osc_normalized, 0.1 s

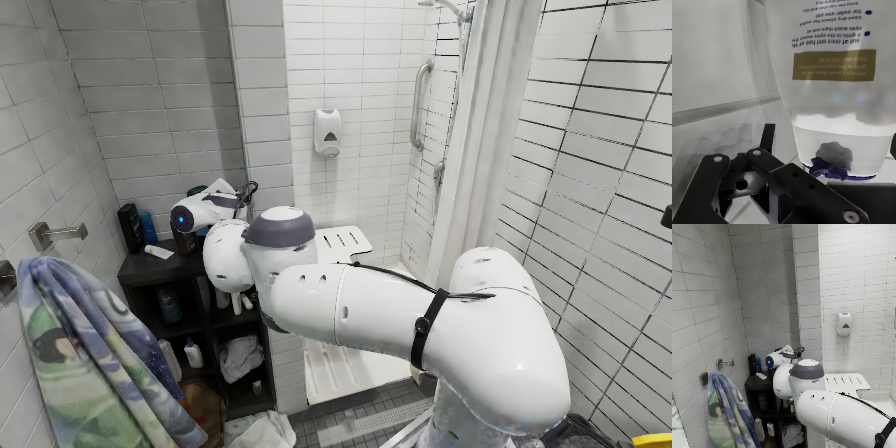R 939 10 205, 74 -63 -22, 65 76 1, 82. Camera -130 345 654, 71 -52 -47, -59 -81 0

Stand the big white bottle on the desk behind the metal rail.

[-0.002, 0.001, 0.000, 0.000, 0.000, 0.000, -0.93]
